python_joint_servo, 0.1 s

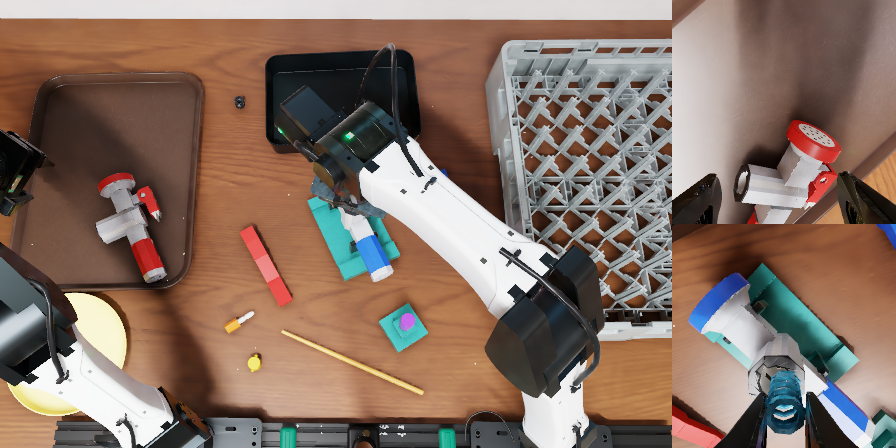R joints 44 118 110 -75 13 64, 338 12 159, 24 -8 -97, -35 -94 -1, 17. L joints 39 118 104 -67 18 -18, 368 488 140, 31 -14 -94, 77 -54 33, 54. Camera 29 38 898, 34 1 -94, 1 -100 0
right.servo_j([0.770, 2.067, 1.917, -1.301, 0.228, 1.108])
right.gripper.move(0.017)
left.servo_j([0.680, 2.064, 1.808, -1.167, 0.320, -0.306])
left.gripper.move(0.054)

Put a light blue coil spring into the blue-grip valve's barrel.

right.servo_j([0.776, 2.069, 1.924, -1.299, 0.216, 1.107])
right.gripper.move(0.010)
left.servo_j([0.718, 2.147, 1.884, -1.120, 0.220, -0.214])
